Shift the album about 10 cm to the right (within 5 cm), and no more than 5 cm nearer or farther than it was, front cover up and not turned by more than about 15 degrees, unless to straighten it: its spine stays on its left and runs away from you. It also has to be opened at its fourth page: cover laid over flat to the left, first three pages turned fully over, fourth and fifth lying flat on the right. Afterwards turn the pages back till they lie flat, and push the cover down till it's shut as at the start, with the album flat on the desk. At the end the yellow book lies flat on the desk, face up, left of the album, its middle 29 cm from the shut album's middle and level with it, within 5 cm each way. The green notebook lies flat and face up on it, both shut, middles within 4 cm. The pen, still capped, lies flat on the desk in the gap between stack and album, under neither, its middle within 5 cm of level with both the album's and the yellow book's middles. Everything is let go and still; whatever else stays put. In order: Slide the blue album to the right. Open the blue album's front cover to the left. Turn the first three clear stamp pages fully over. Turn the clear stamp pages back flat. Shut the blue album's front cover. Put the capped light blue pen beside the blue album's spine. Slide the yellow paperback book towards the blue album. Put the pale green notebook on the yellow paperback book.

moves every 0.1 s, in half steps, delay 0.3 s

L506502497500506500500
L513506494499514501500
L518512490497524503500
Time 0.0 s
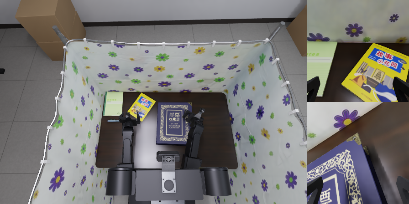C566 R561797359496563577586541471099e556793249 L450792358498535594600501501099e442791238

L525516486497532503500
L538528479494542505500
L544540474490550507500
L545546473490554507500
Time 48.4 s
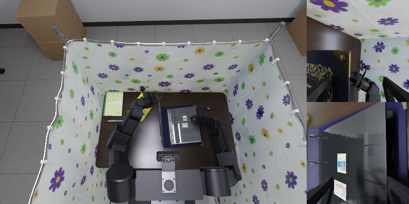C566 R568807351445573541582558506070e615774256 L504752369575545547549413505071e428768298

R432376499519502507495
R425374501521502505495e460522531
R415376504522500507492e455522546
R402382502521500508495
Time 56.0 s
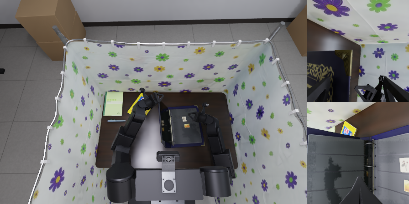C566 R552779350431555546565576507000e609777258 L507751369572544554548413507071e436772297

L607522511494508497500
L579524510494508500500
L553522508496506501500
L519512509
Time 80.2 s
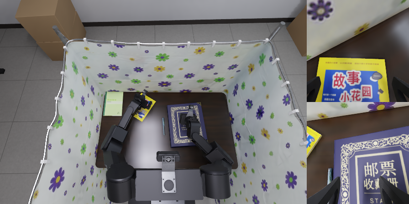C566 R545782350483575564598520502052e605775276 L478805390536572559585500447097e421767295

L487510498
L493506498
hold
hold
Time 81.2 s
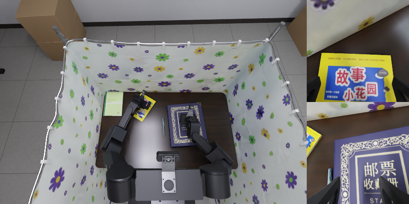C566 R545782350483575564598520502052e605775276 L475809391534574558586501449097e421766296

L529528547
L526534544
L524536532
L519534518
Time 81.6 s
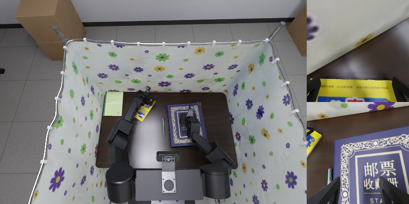C566 R545782350483575564598520502052e605775276 L483813402536573558585501447097e431762306

L505532506
L500532500
L499514496497498500500
L491514484494494503500
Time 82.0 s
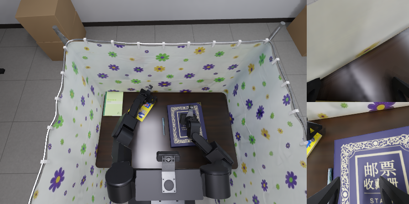C566 R545782350483575564598520502052e605775276 L486820407536573558585501447097e438759312

L483508475493490504500
L478512463491490502500
L467516452489486502500
L463516447487484504500
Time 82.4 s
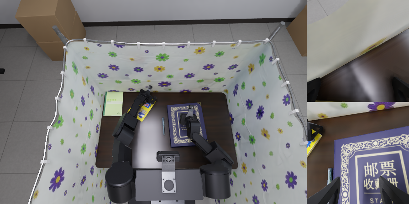C566 R545782350483575564598520502052e605775276 L485821407532575558586502449097e439759312

L463516442486484502500
L463516439484482503500
L466516439486482502500
L468516438486482502500
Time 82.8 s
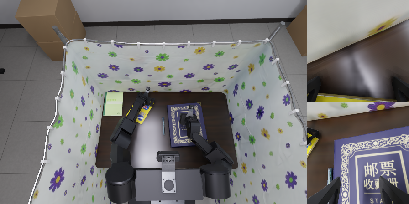C566 R545782350483575564598520502052e605775276 L479821400524580555591502458097e434764306

L466518436486482502500
L468516435486482502500
L469518433490482501500
L472516433494482500500
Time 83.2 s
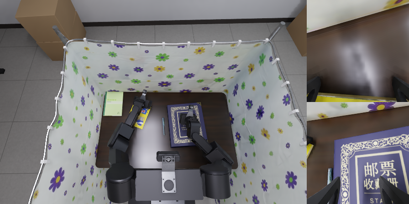C566 R545782350483575564598520502052e605775276 L473821392515585551595501469097e430768300

L474518429494482500500
L475518428496482498500
L478518428496482498500e496536430
L478518425496482498500e501536429
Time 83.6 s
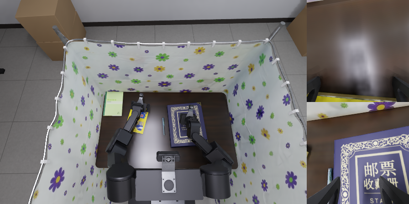C566 R545782350483575564598520502052e605775276 L467821382507587548599501484097e427773290

L484518426494480497500
L490520423494480497500
L492518426494484497500
L495516429494486497500
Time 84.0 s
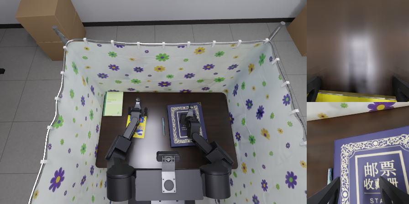C566 R545782350483575564598520502052e605775276 L462821373501587550600502495098e426778281

L498496450493492498500
L500478470493496498500
L498454459497496494500
L499436439502494490500
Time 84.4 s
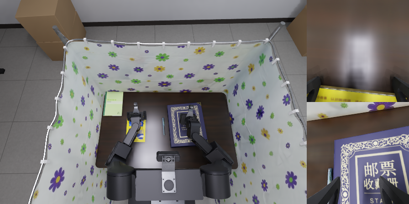C566 R545782350483575564598520502052e605775276 L460820363495587549600501508098e425782272

L505442425508496488500
L506456430511496488500
L504466427506494489500
L501472448505496490500
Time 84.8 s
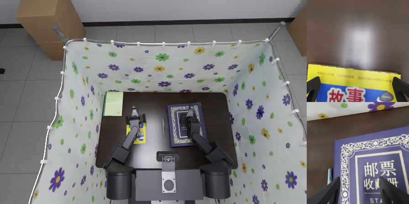C566 R545782350483575564598520502052e605775276 L459815353496590544599499512098e423782267

L501470456506498492500
L496470457506496492500e481496464
L500474452506496492500e481494461
L501480459505498493500
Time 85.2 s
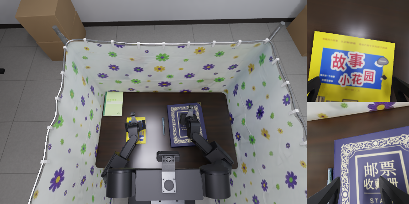C566 R545782350483575564598520502052e605775276 L460811341499589545599493515098e421784257

L507480466505500493500
L507484478
L504484483
L502484485503498497500
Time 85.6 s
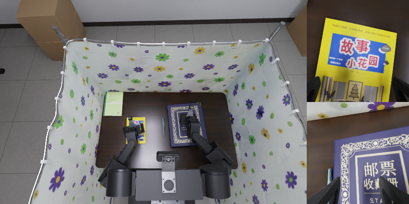C566 R545782350483575564598520502052e605775276 L458808333501588547598489518098e418783250

L502484482e485492492
L502486482504498496500e482490492
L505486482
L507486481
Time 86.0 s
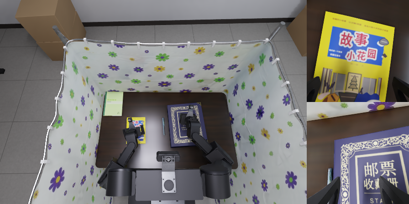C566 R545782350483575564598520502052e605775276 L459807330502588547597488519098e417783247

L508490485
L506490492
L504490496
L504488496
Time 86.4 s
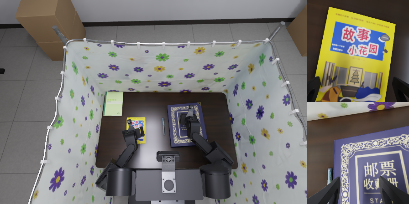C566 R545782350483575564598520502052e605775276 L458807327502588548597487520098e415782246

L504488496
L504490496
L503494497
hold
hold
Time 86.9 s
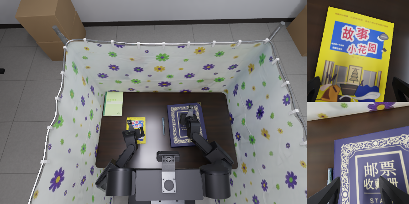C566 R545782350483575564598520502052e605775276 L459806327502588548597486520098e415782246

hold
hold
hold
L488508508499502499500
